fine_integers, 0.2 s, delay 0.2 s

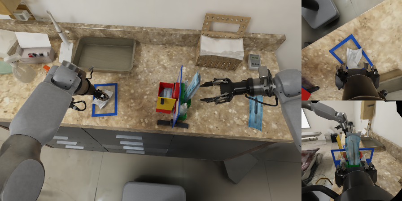R 541 -150 162, 4 88 -47, 100 -4 2, 60. L 565 287 34, 31 -15 -94, 46 89 0, 68. Camera 176 24 821, 43 3 -90, 8 -100 0
54121,-14979,16188,-15843,-15489,-9814,5959,56547,28712,3381,6565,27194,-1128,6791

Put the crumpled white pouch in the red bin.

54260,-20693,16066,-15474,-18293,-11091,5940,57056,28335,1486,6601,27212,-1156,6844
